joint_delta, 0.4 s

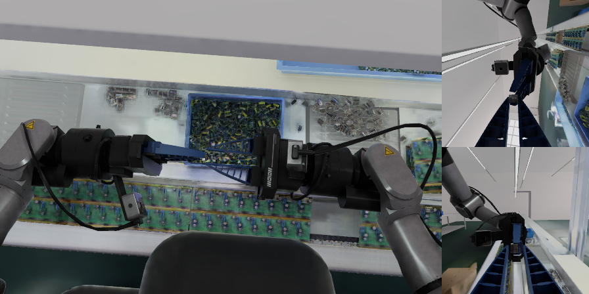R joints -18 -35 31 -78 36 -70 -26, 292 8 219, 0 98 18, 100 0 0, 21. L joints -16 38 -31 -77 -33 -74 118, 294 34 219, 0 -99 17, 0 -17 -99, 12. Camera 129 -16 1127, 20 2 -98, 8 -100 0

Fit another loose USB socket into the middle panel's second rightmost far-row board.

R498504506496504506502479 L500500500500500501500495
